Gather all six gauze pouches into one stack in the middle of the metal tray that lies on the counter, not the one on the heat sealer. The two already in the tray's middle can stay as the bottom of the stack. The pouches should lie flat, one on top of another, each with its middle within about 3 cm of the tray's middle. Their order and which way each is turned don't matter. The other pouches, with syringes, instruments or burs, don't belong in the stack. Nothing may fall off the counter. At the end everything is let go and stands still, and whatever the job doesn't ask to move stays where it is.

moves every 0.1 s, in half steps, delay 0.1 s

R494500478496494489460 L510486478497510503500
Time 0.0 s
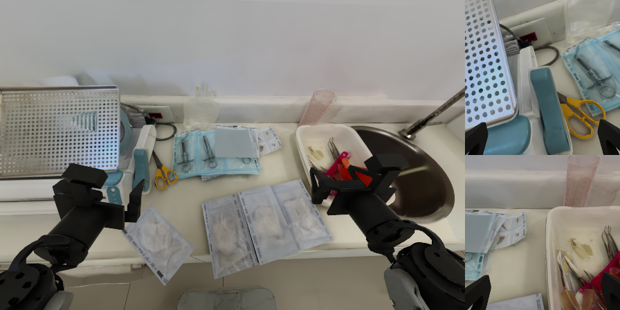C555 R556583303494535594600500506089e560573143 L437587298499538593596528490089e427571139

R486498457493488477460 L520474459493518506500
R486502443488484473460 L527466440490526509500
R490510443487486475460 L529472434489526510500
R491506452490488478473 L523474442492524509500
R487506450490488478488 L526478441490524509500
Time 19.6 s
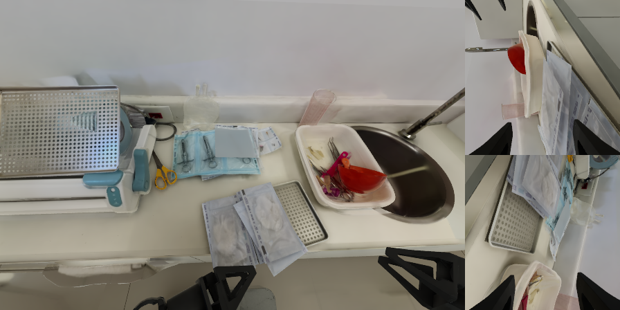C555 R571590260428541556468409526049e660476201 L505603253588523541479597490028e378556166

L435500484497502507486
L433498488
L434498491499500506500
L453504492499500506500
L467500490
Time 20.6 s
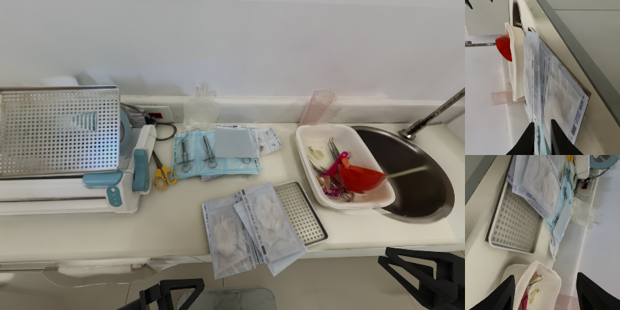C555 R571590260428541556468409526049e660476201 L485604249587530540473595487013e363540165

L484498497
L483498499499502502500
L481498498
L484498502
L491496500
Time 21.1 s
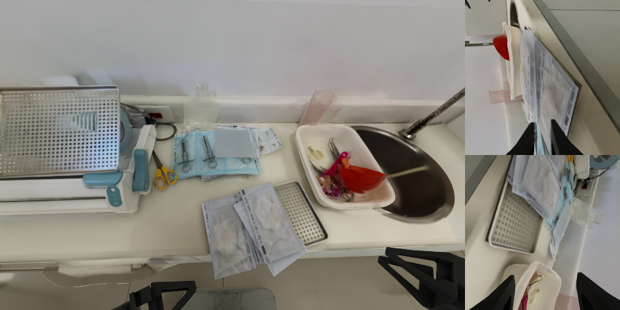C555 R571590260428541556468409526049e660476201 L481604249586531540472595487013e361537165

L498496499
hold
L499496502
L499496502
L499496502
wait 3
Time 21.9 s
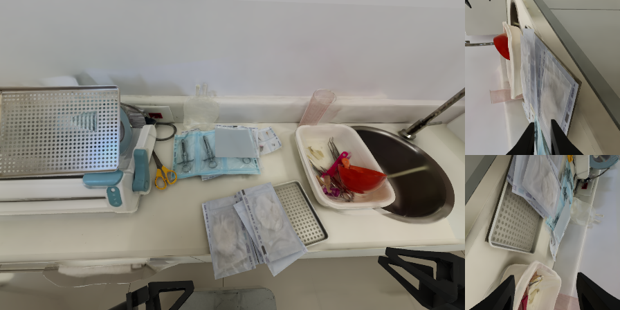C555 R571590260428541556468409526049e660476201 L481604248587531539472595487013e361537165

hold
L501516503506500492500
L505532502510498483500
L505554504510498478500
L513558501509500474500
L518554504511500474500
L518550514512498477500
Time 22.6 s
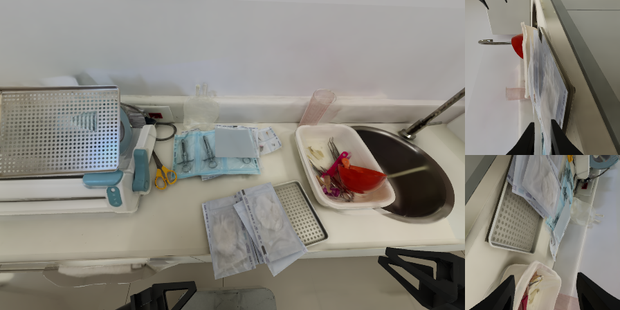C555 R571590260428541556468409526049e660476201 L481611248590511541490599495013e367544163

L528534517506498485500
L534522517502500495500
L536504513
L533500515
L526504511
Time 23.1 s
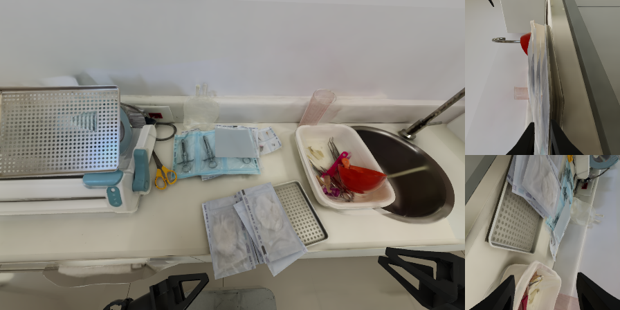C555 R571590260428541556468409526049e660476201 L487616252591500542500600500013e376554164

L523506508
L516504503
L513500501
L509502500500500500486
L506502501500500500486
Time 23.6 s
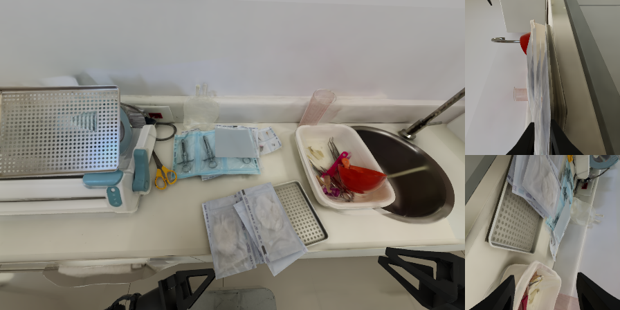C555 R571590260428541556468409526049e660476201 L490616254591500542500600500008e378556165

L507502499
L505502498
L504502500
L504502500
L493500501
L479500504
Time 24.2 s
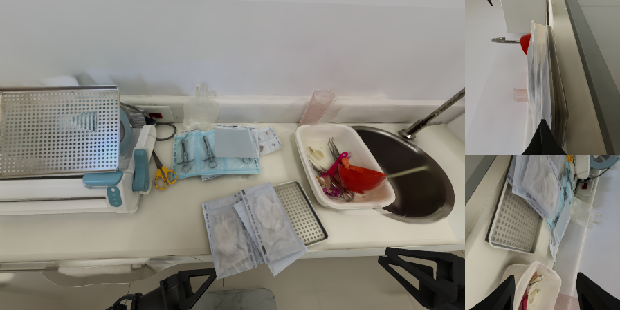C555 R571590260428541556468409526049e660476201 L491616254591500542500600500000e378556165

L462494507
L453492508
L457492509
L461470509
L463446505
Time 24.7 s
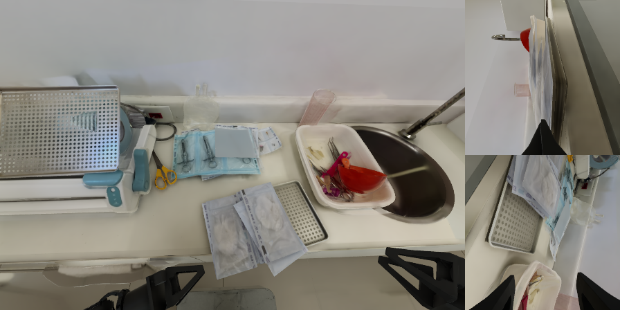C555 R571590260428541556468409526049e660476201 L483614256591500542500600500000e374552166

L473458501
L482488501
L496504498
L502504496
hold
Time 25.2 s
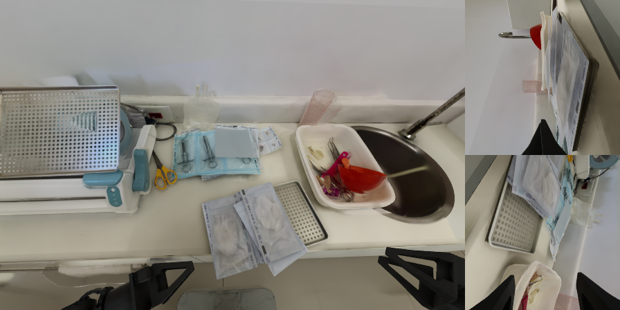C555 R571590260428541556468409526049e660476201 L479608257591499542500600501000e369548166

hold
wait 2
L502510490500498500514
L504518480500498500514
L508530466500498500512
L512534462
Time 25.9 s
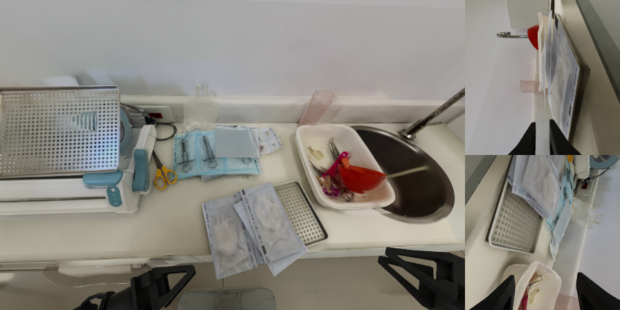C555 R571590260428541556468409526049e660476201 L480610254590500543500600500012e370549165

L508522477
L512518488500498500500
L514518493
L517520492
L519512497
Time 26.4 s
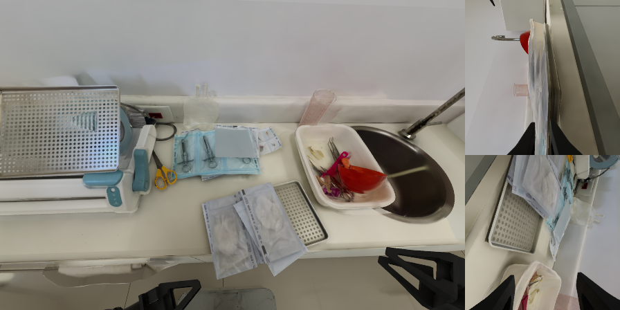C555 R571590260428541556468409526049e660476201 L483617248590501544499600499012e373551162

L516504507
L513500515
L513500515
L509502508
L511500505
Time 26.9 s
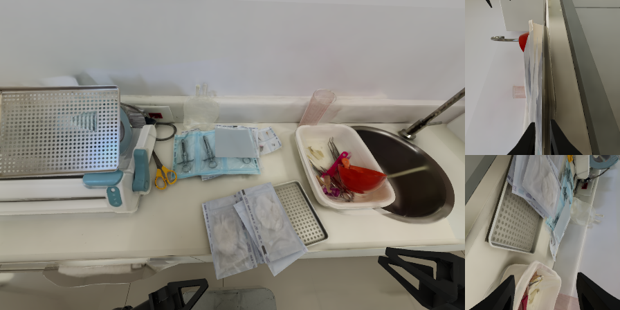C555 R571590260428541556468409526049e660476201 L486618249590500544500600500012e376554162

L512500507
L509500508
L506498507
L501498503
hold
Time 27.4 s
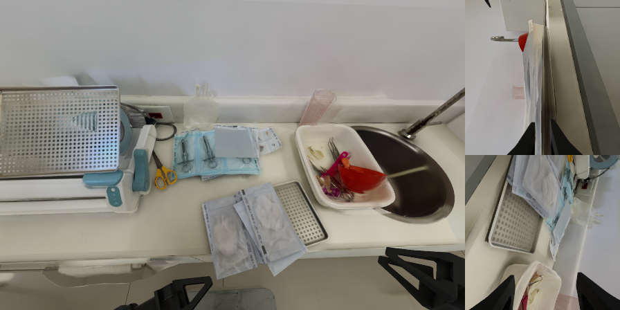C555 R571590260428541556468409526049e660476201 L488618250590500544500600500012e378555163

hold
L503498503502498501500
L506496507
L511494509
L514496508
L510496507
L510498507501500498496
L510498507
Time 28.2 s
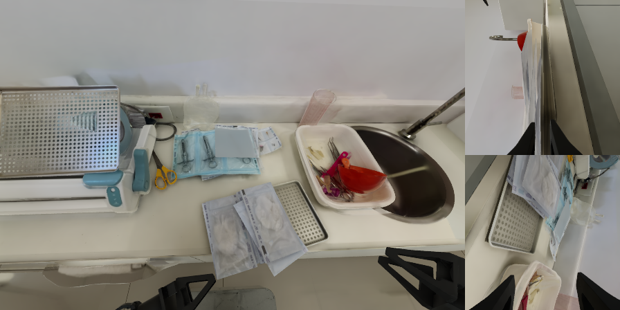C555 R571590260428541556468409526049e660476201 L490618251589500545500600500011e379556163

L512496507
L508498506
L505500502
L505500502
L504500502500500500492
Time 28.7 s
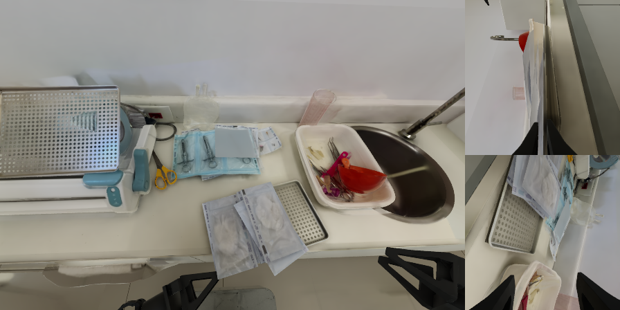C555 R571590260428541556468409526049e660476201 L492618252589500545500600500007e380557163

L501500503500500500492
L501500503
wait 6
L488498501
L476496505
L460488506
L451484507
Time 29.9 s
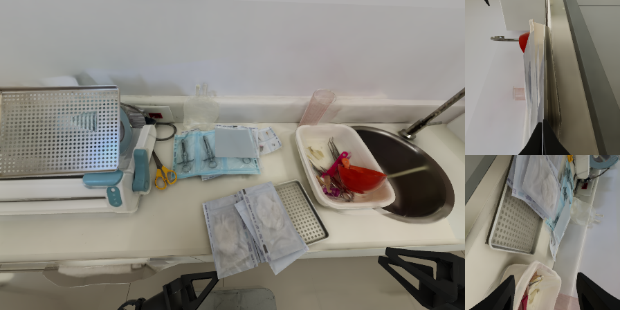C555 R571590260428541556468409526049e660476201 L491618252590500544500600500001e379556164

L457486509
L467462505
L471436502
L481448498
L484482502
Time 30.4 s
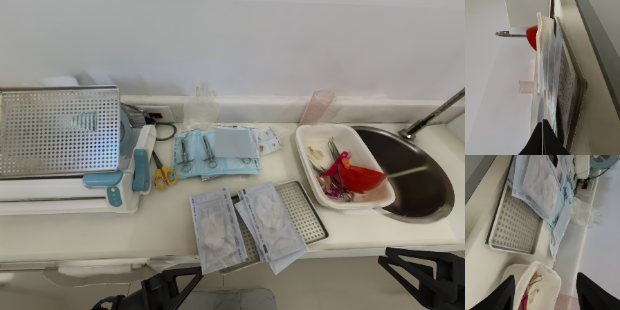C555 R571590260428541556468409526049e660476201 L483609255590500545500600500001e373551164

L495502498
hold
hold
L513490501
L523482503
L539474506
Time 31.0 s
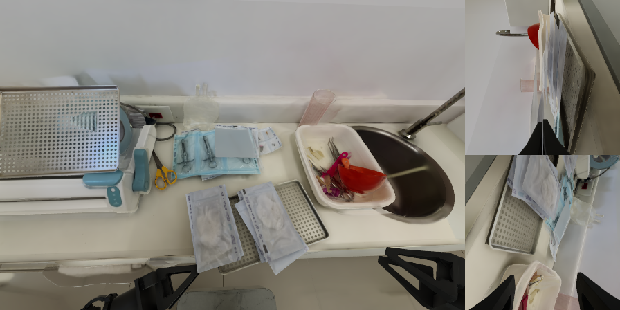C555 R571590260428541556468409526049e660476201 L482608255590501545499600500001e371549164

L550464505501502498499
L563466506500504500499
L569468511
L546476509
L551486507500504500499
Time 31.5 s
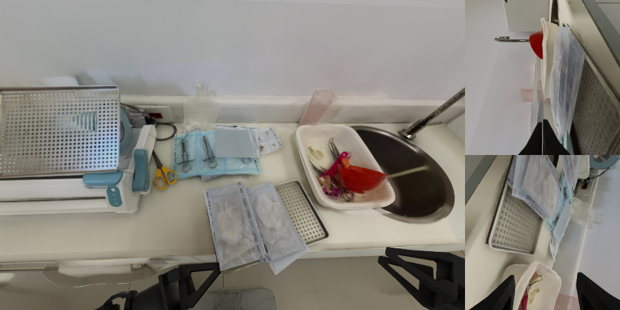C555 R571590260428541556468409526049e660476201 L495603257590502543498600499001e376554165

L562496508499506502499
L550494507
L547492512501502498499
L546506509499504502499
L550510507
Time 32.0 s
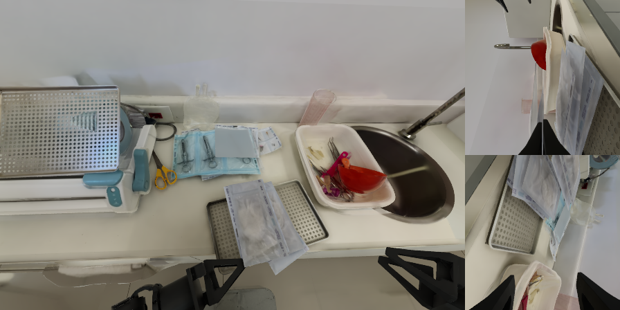C555 R571590260428541556468409526049e660476201 L507602258592504540497600498001e382560167

L547506508500504500499
L531508505
L520508504
L509504504502500501540
L505502502502500501540
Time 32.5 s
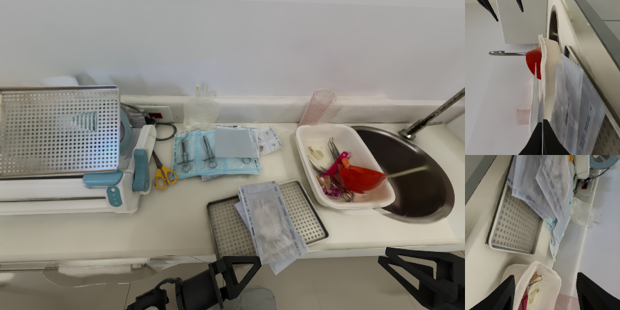C555 R571590260428541556468409526049e660476201 L515604259592504538496600498005e388565170

L502500501500500500533
L500500500500500500512
hold
hold
hold
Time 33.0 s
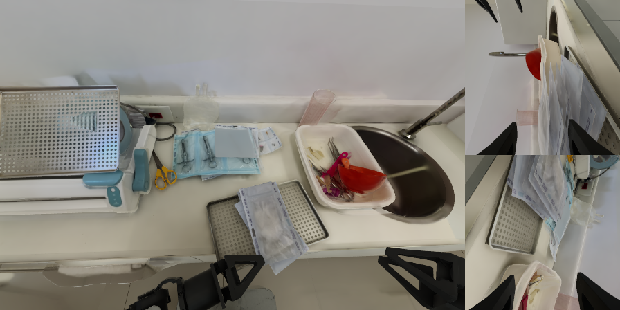C555 R571590260428541556468409526049e660476201 L515604259592504538496600498041e388564170

hold
L485500494
L471500487
L454498486498500504500
L446496483496500509500
L442478488495500517500
L440464487491500525500
L451444487490500528509
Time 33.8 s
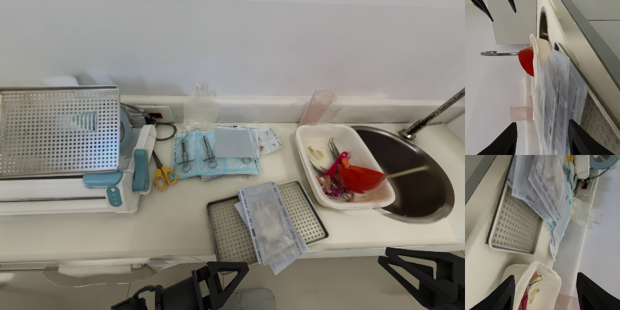C555 R571590260428541556468409526049e660476201 L505603256592514537487599494041e379558168

L465434489489502530509
L482414492490502528505
L489402495491500526500
L496430498496500514500
L499468502
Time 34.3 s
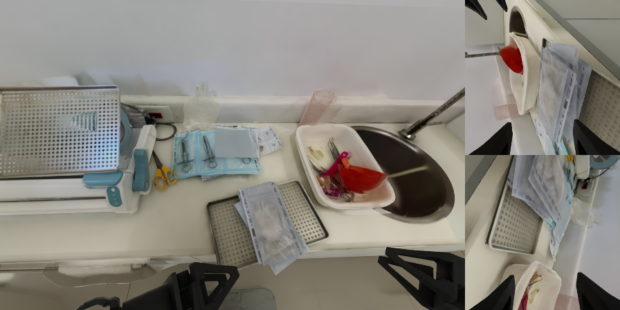C555 R571590260428541556468409526049e660476201 L500584253585540534463592485049e367547170

L497502503
L497504501
hold
hold
hold
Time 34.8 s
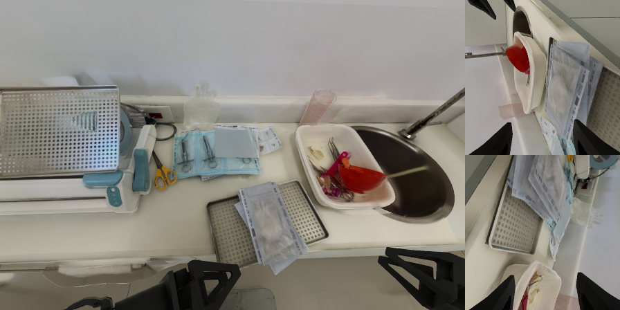C555 R571590260428541556468409526049e660476201 L499584254585540534463592485049e367546171

hold
hold
hold
hold
hold
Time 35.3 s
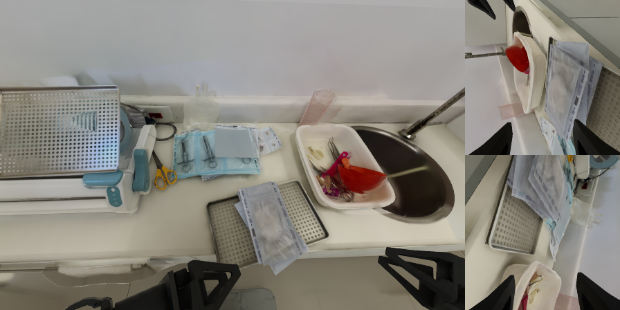C555 R571590260428541556468409526049e660476201 L499584254585540534463592485049e367546171

hold
hold
hold
hold
hold
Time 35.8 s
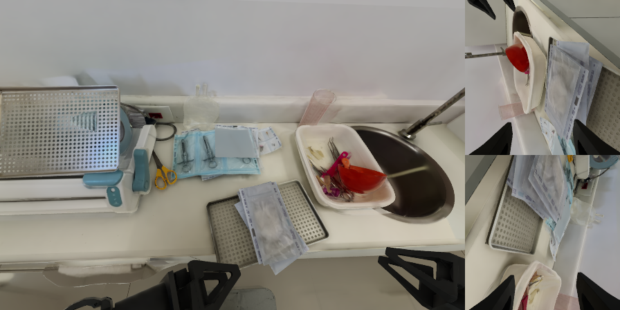C555 R571590260428541556468409526049e660476201 L499584254585540534463592485049e367546171

done
